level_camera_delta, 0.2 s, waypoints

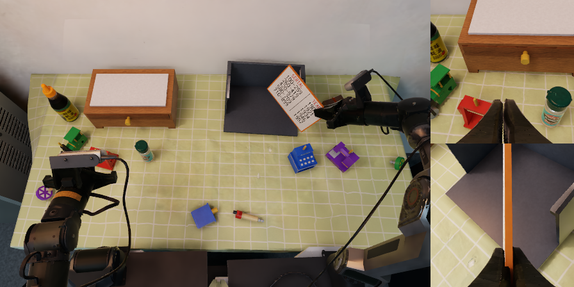R 278 684 396, -62 66 42, 72 28 63, 4. L -295 614 233, -10 55 83, 99 6 8, 0. Camera 861, -1 91 40, 100 1 0

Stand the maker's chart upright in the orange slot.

R510495505500500500496 L499500499499501499500
